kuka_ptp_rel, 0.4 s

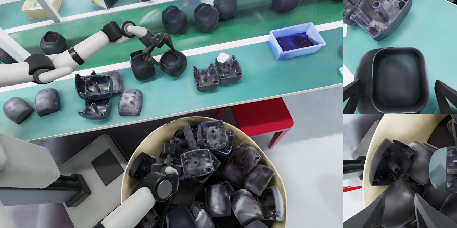R joints -44 75 -51 -94 33 38 -74, 364 -335 9, -18 52 -84, 69 -54 -48, 36. L joints -47 -13 7 -49 -49 8 -75, 687 -4 108, 29 -62 -73, -96 -18 -22, 90. Camera 408 -480 752, 18 36 -92, 77 -63 -10

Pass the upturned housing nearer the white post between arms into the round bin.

R: GRIP(36.4)
L: PTP_REL {A1 3.66, A2 6.22, A3 -8.84, A4 -20.59, A5 4.75, A6 8.64, A7 -11.28}
L: GRIP(90.0)
